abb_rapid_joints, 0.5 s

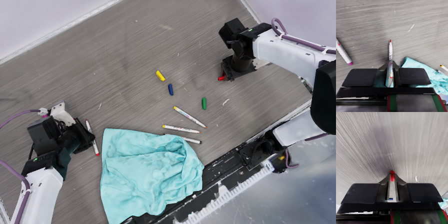R joints -5 98 56 -51 11 99, 275 -323 15, -5 -18 -98, -97 23 1, 13. L joints -12 100 55 -18 11 -6, 343 197 18, 39 -28 -87, -18 -96 23, 10. Camera 157 2 752, 16 -10 -98, -53 -85 0
T_ROB_R: MoveAbsJ [-4.8,97.8,56.1,-50.5,10.6,98.8], vmax, fine, tool0;
T_ROB_R: g_MoveTo 13.4;
T_ROB_L: MoveAbsJ [-11.5,99.7,54.7,-18.2,11.4,-6.4], vmax, fine, tool0;
T_ROB_L: g_MoveTo 9.5;

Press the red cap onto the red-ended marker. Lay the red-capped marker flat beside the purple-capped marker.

T_ROB_R: MoveAbsJ [-3.9,89.1,63.7,-61.9,9.1,95.7], vmax, fine, tool0;
T_ROB_R: g_MoveTo 1.1;
T_ROB_L: MoveAbsJ [-8.6,95.7,61.6,-31.0,13.0,-3.5], vmax, fine, tool0;
T_ROB_L: g_MoveTo 0.0;
